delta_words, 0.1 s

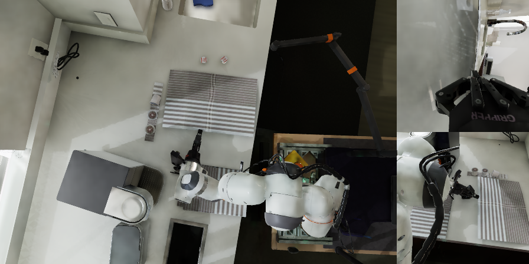R 8 1380 108, 23 36 91, 8 -93 35, 3. Camera 1429, 0 100 8, 100 0 0

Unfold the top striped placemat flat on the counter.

R left 1 down 7 away 1 tipnear 1 tipleft 1 open 13
